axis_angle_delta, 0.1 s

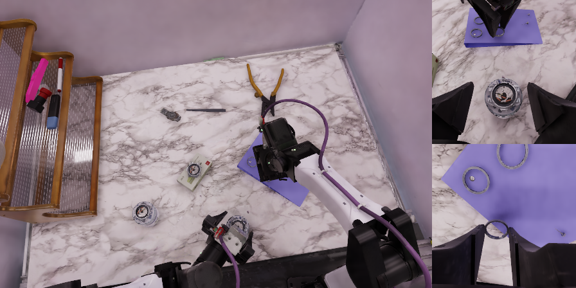R 322 -182 55, 30 12 -94, 18 -98 -7, 33. L 172 -74 111, 74 -63 -23, -65 -76 -2, 78. Camera 74 -24 891, 39 -1 -92, -6 -100 -1

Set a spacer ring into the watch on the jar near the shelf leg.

right position: -2.1 1.7 3.2; rotation: 0.11 -0.09 0.99 14.8; gripper: 2.7
left position: 0.6 1.6 2.3; rotation: 0.42 0.10 -0.90 7.5; gripper: 7.8
